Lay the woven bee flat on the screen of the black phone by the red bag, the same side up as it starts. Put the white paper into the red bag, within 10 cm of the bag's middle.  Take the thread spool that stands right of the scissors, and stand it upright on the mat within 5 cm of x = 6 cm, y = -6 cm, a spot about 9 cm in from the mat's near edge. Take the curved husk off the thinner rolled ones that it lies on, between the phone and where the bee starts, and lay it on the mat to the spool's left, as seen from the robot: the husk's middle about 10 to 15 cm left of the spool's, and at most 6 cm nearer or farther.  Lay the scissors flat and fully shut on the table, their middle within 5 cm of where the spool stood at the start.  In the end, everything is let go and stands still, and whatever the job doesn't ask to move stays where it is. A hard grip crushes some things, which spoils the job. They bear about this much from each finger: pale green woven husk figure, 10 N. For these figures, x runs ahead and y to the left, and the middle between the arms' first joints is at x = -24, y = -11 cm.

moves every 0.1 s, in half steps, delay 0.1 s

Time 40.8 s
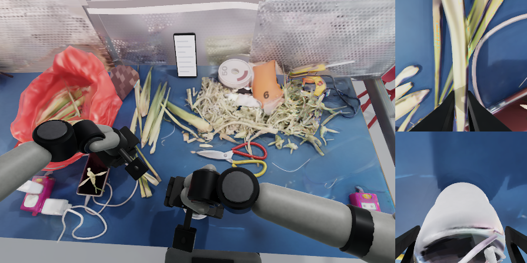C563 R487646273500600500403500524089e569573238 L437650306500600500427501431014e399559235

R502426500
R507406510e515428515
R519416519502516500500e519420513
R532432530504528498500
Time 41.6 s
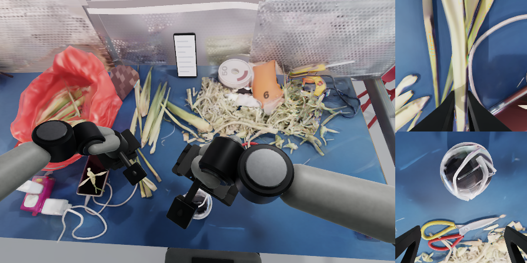C563 R497625282500600501420499560089e576560237 L438650304500600499419500442014e399559235

R578504559502572500500 L529496454500574500500
R576502561502572500500 L533496452500578498500
R576504561500574500500 L535496450500578498500
R574510553498574500500 L541496449500580498500
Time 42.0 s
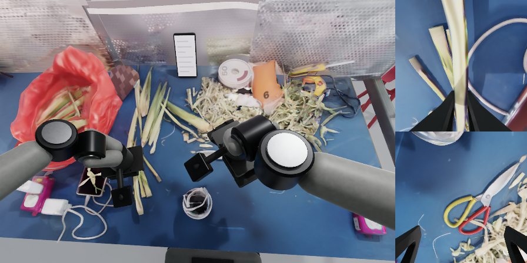C563 R514626295500600501467499595089e578558236 L443649293499600499400499497014e399558235

R568516550500568500500e493506509 L543496449500580498500
R557518546500562502500e487508513 L543498447500580498500
R538534535500542502500 L543498447500578498500
R524546526502526500500 L542500445498578498500
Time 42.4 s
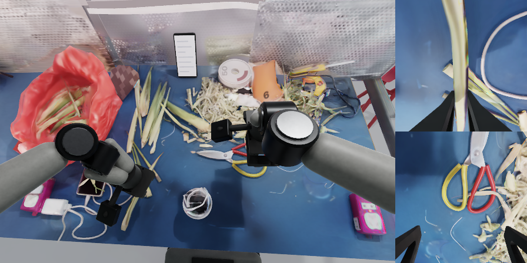C563 R527629305501600502511498599089e576561237 L450648283499600501415498553014e400562235

R506574506498512500460 L537506455498564498500
R502586500498504500460 L531514460498550496500
R500572498500500500472 L518536475498526496500e508506501
R498552500502500500492 L511552483498510498500e513490511
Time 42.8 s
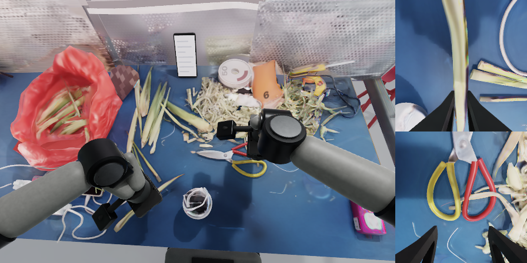C563 R528643305501600499516500599049e574567238 L455649276500600501439499579014e400569234

R498524504 L502544500
R500506506 L505524516
R502498506 L509512507
R503498508 L506508498e507490510
